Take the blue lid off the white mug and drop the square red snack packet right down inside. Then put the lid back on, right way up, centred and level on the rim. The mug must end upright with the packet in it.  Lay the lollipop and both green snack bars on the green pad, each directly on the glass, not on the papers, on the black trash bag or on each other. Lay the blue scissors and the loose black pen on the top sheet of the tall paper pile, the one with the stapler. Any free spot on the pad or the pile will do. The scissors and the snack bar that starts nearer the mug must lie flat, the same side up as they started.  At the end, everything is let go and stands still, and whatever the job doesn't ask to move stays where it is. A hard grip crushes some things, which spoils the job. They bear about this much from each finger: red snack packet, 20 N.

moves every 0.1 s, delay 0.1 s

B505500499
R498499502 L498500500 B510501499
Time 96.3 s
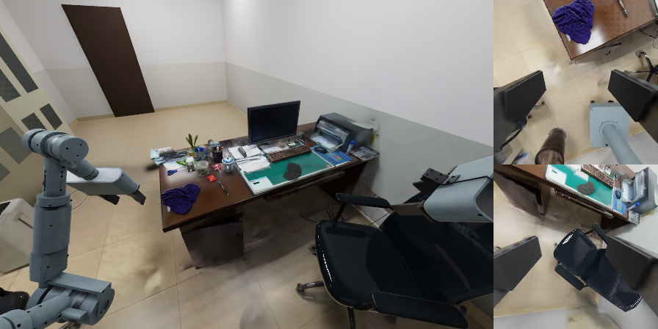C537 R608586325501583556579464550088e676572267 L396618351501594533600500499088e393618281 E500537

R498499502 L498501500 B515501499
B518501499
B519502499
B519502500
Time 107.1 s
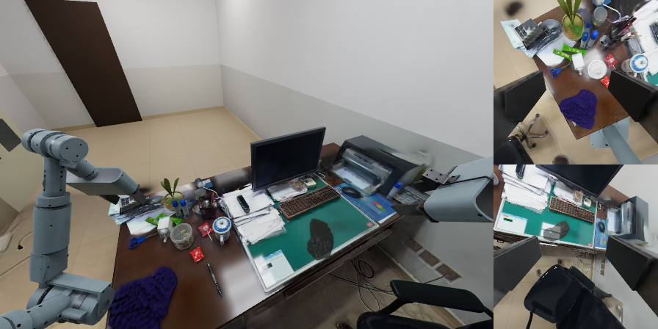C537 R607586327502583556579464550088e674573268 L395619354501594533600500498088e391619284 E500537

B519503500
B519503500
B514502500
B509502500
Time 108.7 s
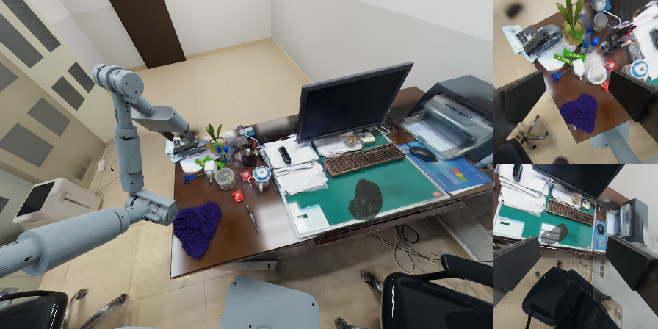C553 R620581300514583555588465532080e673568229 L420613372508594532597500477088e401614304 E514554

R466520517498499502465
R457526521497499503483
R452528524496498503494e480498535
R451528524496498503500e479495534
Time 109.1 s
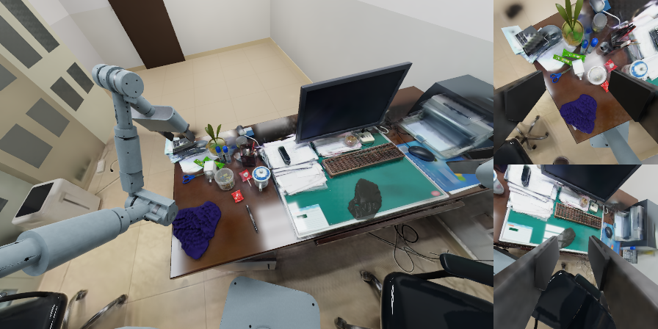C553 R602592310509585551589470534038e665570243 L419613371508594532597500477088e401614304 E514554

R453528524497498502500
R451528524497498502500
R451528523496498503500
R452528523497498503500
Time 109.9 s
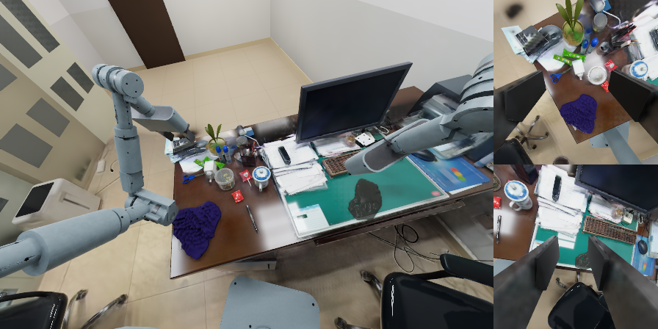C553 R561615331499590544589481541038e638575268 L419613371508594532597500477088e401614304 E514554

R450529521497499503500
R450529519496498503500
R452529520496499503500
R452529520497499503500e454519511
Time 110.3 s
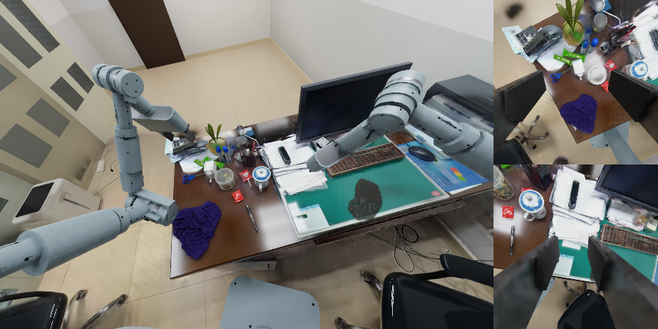C553 R541628341494592539590488542038e621580276 L419613371508594532597500477088e401614304 E514554

R450529520497498503500e452520509
R449530519496499503500
R451530519497499503500
R452529520497499503500
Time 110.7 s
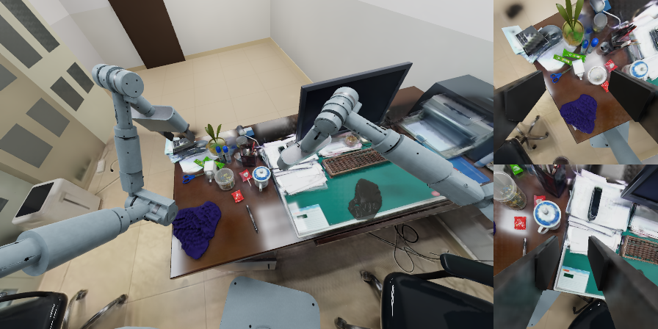C553 R519640350489593535589494544038e601586280 L419613371508594532597500477088e401614304 E514554

R452528518496499502500
R453528517497499502500e444510498
R464521513498499502500e454510495
R473515507498499502500
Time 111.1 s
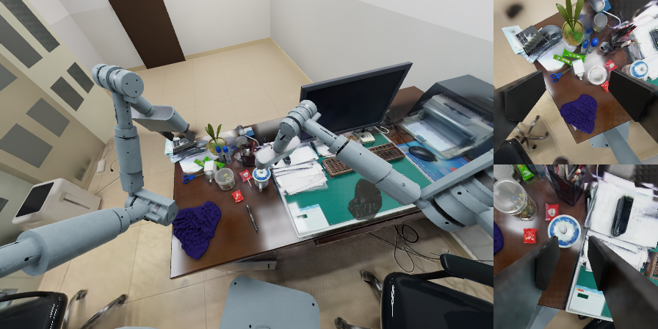C553 R501652357485594531589499546038e583589280 L419613371507594532597500477088e401614303 E514554

R486508504
R496502501
hold
hold
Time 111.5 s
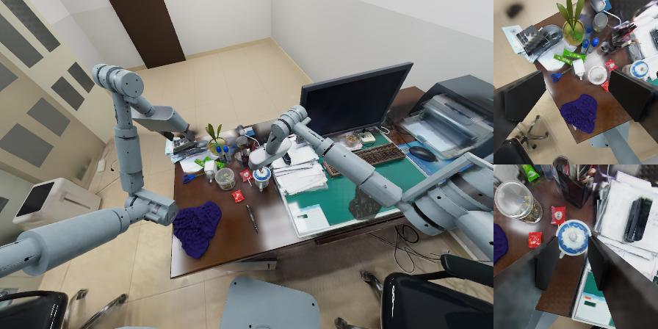C553 R498654359485594530589500546038e576590279 L419613371507594532597500477088e401614304 E514554

hold
R498511502499501500500
R496522505
R495527507
R495529508
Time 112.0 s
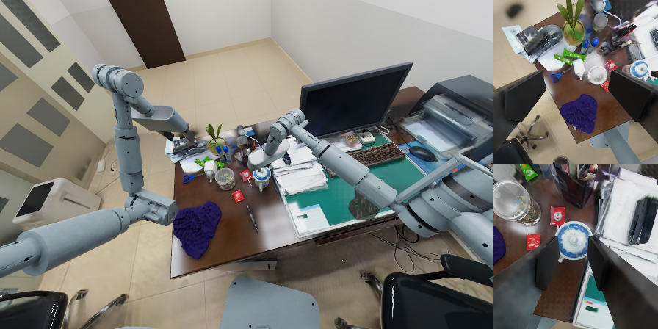C553 R496660362485594530589500545038e573591278 L419613371508594532597500477088e401614304 E514554

R496524506e485508493
R497517505e489505495
R498509502
R500502499
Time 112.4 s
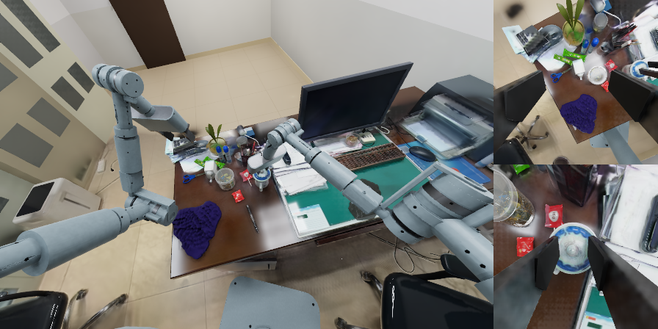C553 R495668364485594530589500545038e567592277 L419613371507594532597500477088e401614304 E514554

hold
hold
hold
hold
R500503499501501501489 L504506497499507501474
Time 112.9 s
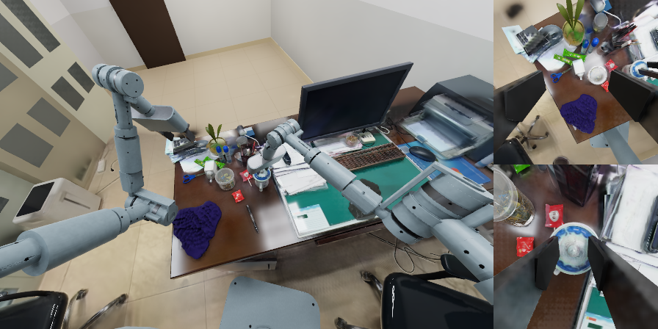C553 R495668364485594530589500546038e567593277 L419613371508594532597500477088e400614303 E514554

R501505499501501501489 L509513495499515502474
R500503498500500500480 L514522491498523502489
R501501500500500500482 L518528488497529503500
R500500500500500500493 L519529487496530504500
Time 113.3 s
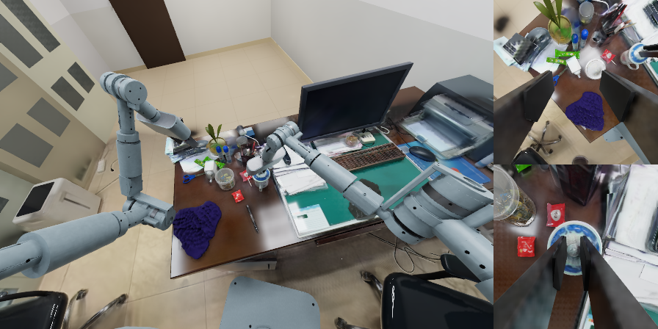C553 R494669363484594531589500546017e568593277 L426621368514595526584502446063e397617301 E514554

R500500500500500500494 L519529487496531504500
R500500500500500500494 L519530487497532503500
L518530487497531503500
R500487500 L518530487496531504500
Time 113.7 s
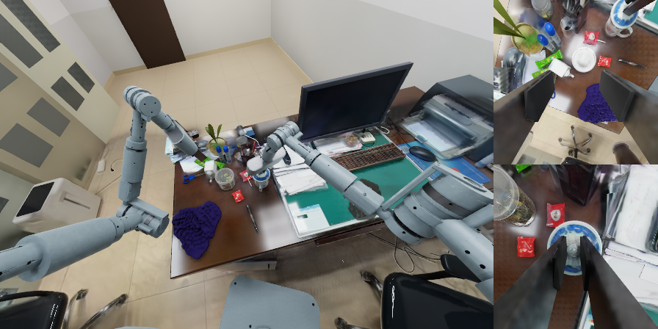C553 R494669363484594531589500546017e569593277 L434632364519597515554503416063e392619298 E514554

R500474500 L519530487496532504500
R510472496 L519529487498532504500
R519474491e526506500 L518530487499531504500
R535481485e543513497 L518530487501531504500
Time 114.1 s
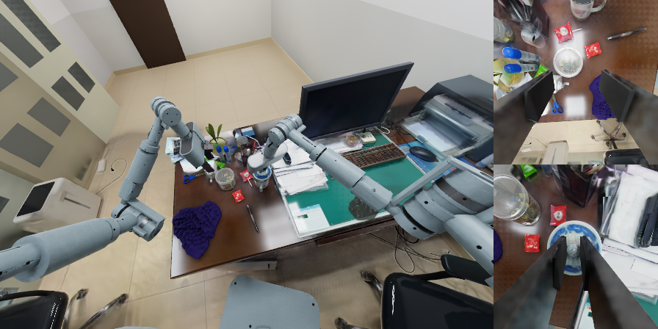C553 R497660361484594530589500546017e575591278 L443645358517598503507502400063e388619298 E514554

R546485479 L519530488502532504500e501502498
R554487477 L519530487502532505500e504502499
R552487477 L518529487502531505500
R541491482 L519530487502532505500
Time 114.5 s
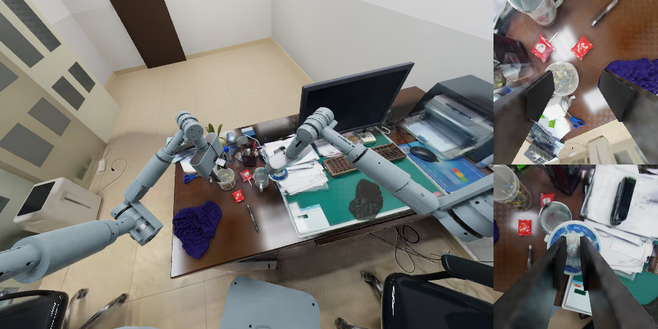C553 R518652350484594531589500546017e599594276 L453660352510599499453504412063e388619299 E514554

R529494488 L520530488502532504500
R516496494 L519529488502531504500
R505499500 L517528488502530505500
L513521490501523504500e511503498
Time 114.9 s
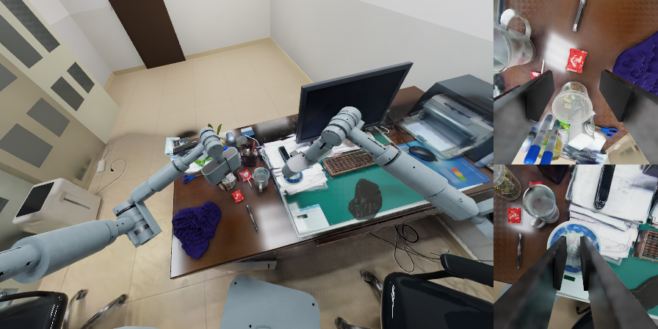C553 R528651347485594531589500545017e610594274 L461673346503600499417502445062e389619299 E514554

L510514494500515502500e511505496
L506508496500507501500
L501502499
hold
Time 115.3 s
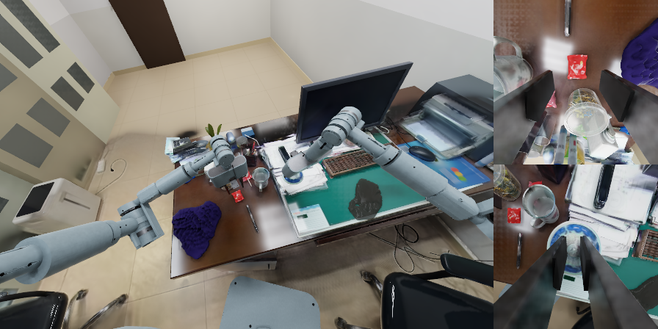C553 R528651347485594531589500545017e610594274 L463676345500600500410500456062e392619299 E514554

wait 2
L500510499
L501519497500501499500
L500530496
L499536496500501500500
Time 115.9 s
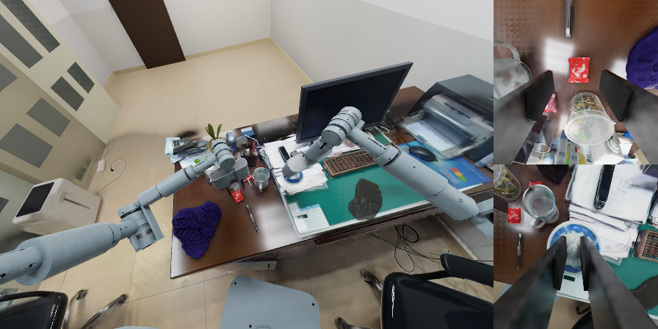C553 R528651347485594531589500545017e610594274 L465683345502600500410502457062e392621297 E514554

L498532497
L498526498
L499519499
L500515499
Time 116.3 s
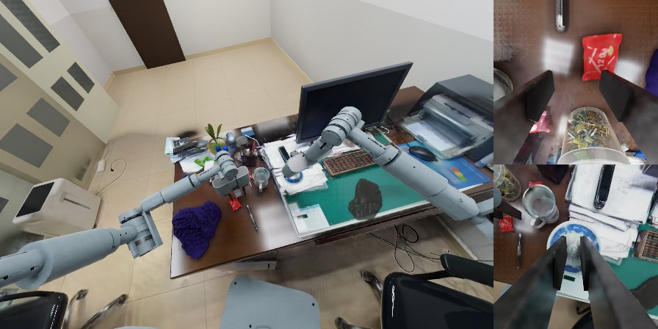C553 R528651347485594531589500545017e610594274 L464694344502600500409502458062e391624294 E514554

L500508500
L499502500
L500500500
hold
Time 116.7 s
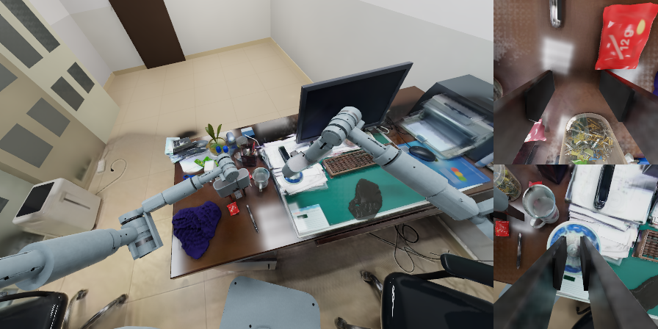C553 R528651347485594531589500545017e610594274 L464697344501600500409501458062e391624294 E514554

L499486498
L498472496
L499480497500488500500
L499491498500477500500
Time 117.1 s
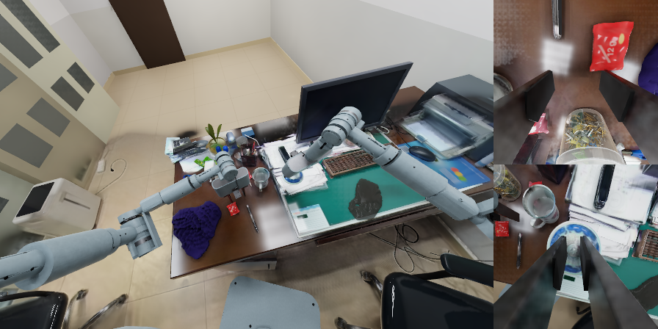C553 R528651347485594531589500545017e610594274 L464691342501600500411501455062e391624293 E514554

L500494498500474500500
L500496496500474500500
L500496496500474499500
L499496496500473499500
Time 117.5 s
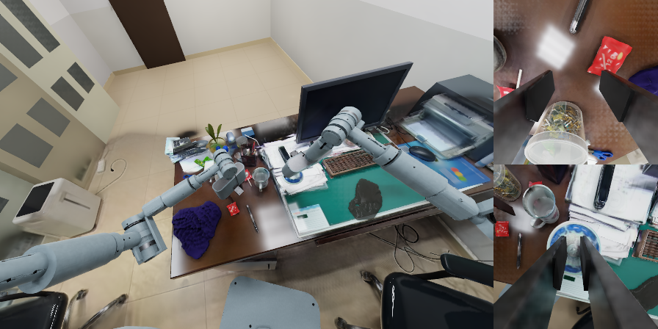C553 R528651347485594531589500545017e610594274 L463688342501600500440501420062e395628289 E514554

L499496495500472500500
L499496494500470500500
L499495494500468500500
L499495494500466500500
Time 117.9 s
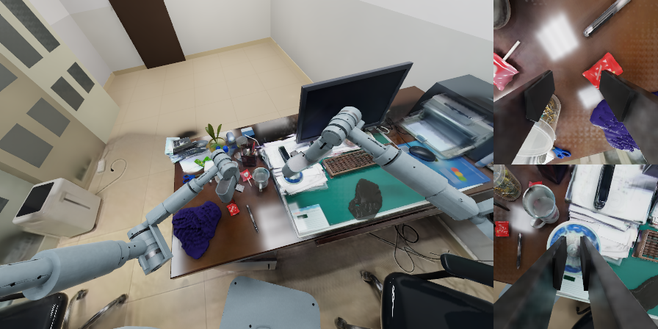C553 R528651347485594531589500545017e610594274 L461686340501600500477500403062e399632283 E514554

L499495493500466499500
L499495493500466499500
L499495493499466499500
L499495493499466499500
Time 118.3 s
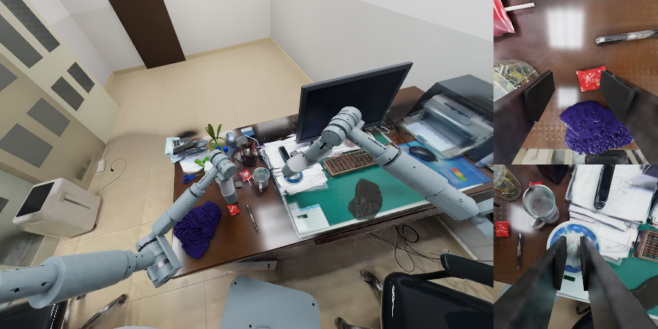C553 R528651347485594531589500545017e610594274 L460684337501600500536500407062e408636274 E514554

L499495493500466500500
L499495493500465500500
L499495494500465500500e509503490
L500495493500466499500e505502493
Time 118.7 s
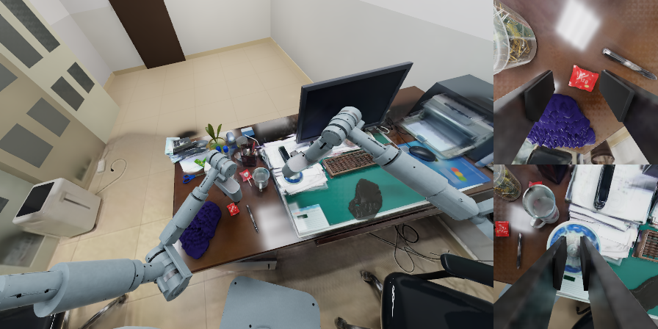C553 R528651347485594531589500545017e610594274 L459682335501600500576500435062e415638267 E514554

L497495494500467500500
L498495494500466500500
L499495494500466499500
L499495493500466499500e503501494
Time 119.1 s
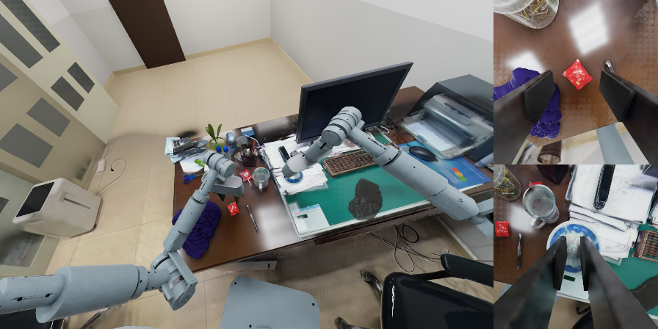C553 R528651347485594531589500545017e610594274 L457679333501600501599499489062e421638262 E514554

L499495493500466500500e498501498
L496495495500467501500
L499496496500475500500
L500497496500483499500e496501500
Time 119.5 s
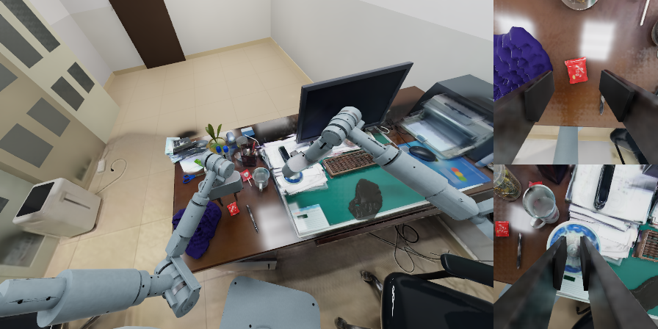C553 R528651347485594531589500545017e610594274 L456677330500600501593499535062e424639259 E514554

L500499498500492499500e489502504
hold
hold
hold
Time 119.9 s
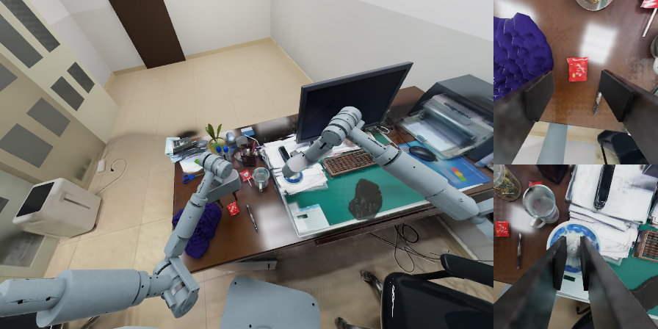C553 R528651347485594531589500545017e610594274 L456677329501600501590499543062e423639259 E514554

L501509500
L502519500
L502529499499499501500e479505501
L502535499e474505503
L498532499
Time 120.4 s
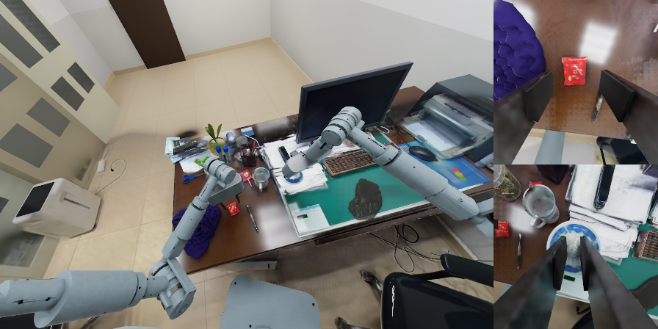C553 R528651347485594531589500545017e610594274 L457686330501600501590498544062e419640258 E514554

L498526499
L499520499e484502503
L499515499e483501506
L498508500
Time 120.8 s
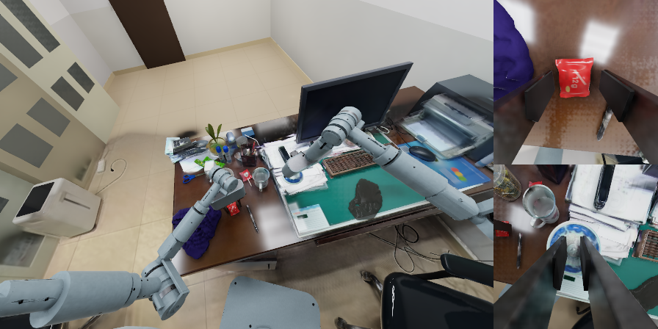C553 R528651347485594531589500545017e610594274 L458696329501600501590499544062e413641258 E514554

L499502500
hold
hold
L500500500500500500495
L500500500500500500495
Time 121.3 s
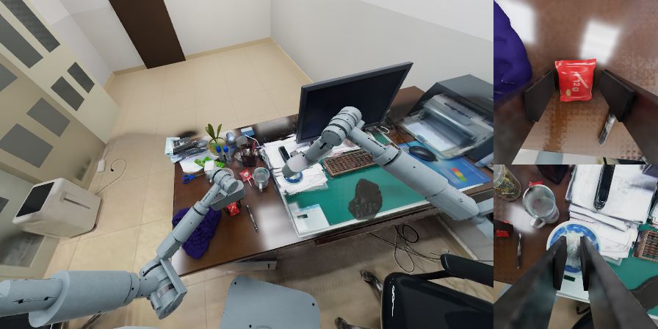C553 R528651347485594531589500545017e610594274 L457698329501600501590499544060e411642259 E514554

R500500500500500500504 L500500500500500500495
L500500500500500500495
L500500500500500500495
L500500500500500500495
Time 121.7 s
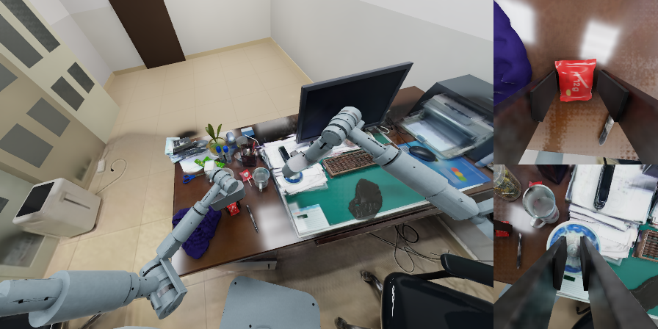C553 R528651347485594531589500545017e610594274 L457698329501600501590499544054e411642259 E514554

R500500500500500500490 L500500500500500500495
R500500500500500500504 L500500500500500500495
L500500500500500500495
L500500500500500500495
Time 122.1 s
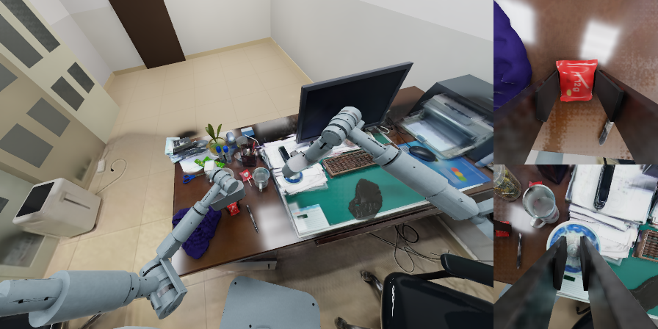C553 R528651347485594531589500545017e610594274 L457698329501600501590499544048e411642259 E514554

L500500500500500500495
hold
hold
hold
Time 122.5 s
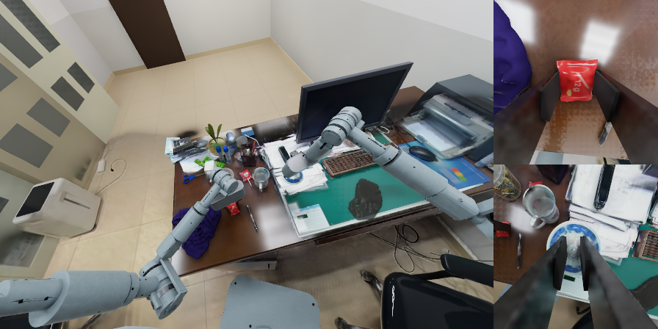C553 R528651347485594531589500545017e610594274 L457698329501600501590499544044e411641259 E514554

hold
L500490500
L500480500
L500471500
L501463501e498495516
L502470502e495495517
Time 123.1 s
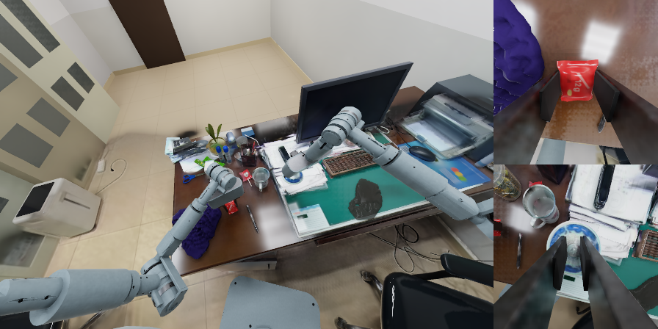C553 R528651347485594531589500545017e610594274 L458686328501600499590500544044e412641261 E514554

L501478502
L500488502
L500497501
hold
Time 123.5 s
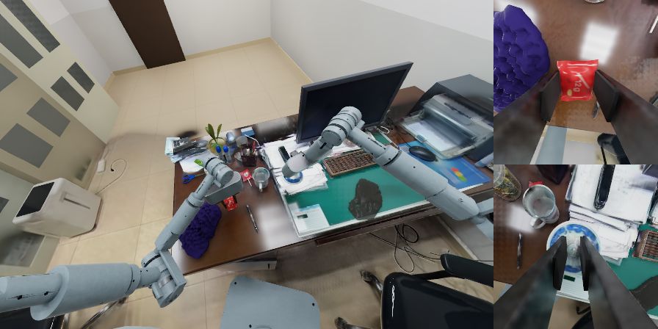C553 R528651347485594531589500545017e610594274 L457681329500600500590499544044e411639265 E514554

hold
L506496506505505501500
L512492511511511503500
L518488516517517505500
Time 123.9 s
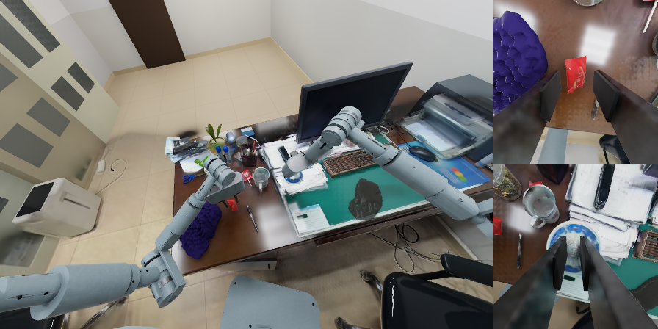C553 R528651347485594531589500545017e610594274 L460679331499600508593498536044e409639266 E514554

L522486520521522506500
L524484521522524505500e477497513
L526484521523524503500e476498510
L529484522523523501500
